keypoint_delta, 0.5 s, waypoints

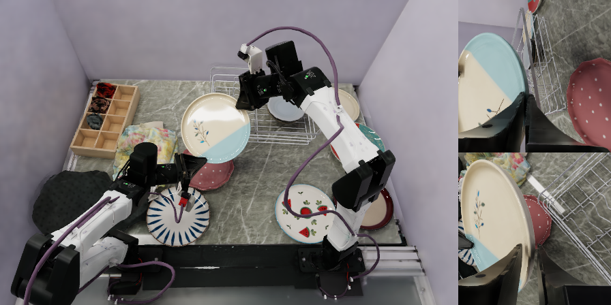R 62 662 569, -68 62 40, 64 22 73, 19. L -41 767 424, 95 23 21, -16 94 -30, 7. Camera 964, 4 86 52, 100 -4 0

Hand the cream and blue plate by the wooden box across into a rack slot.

R500497498504501507492496494 L500500500501493502499505498
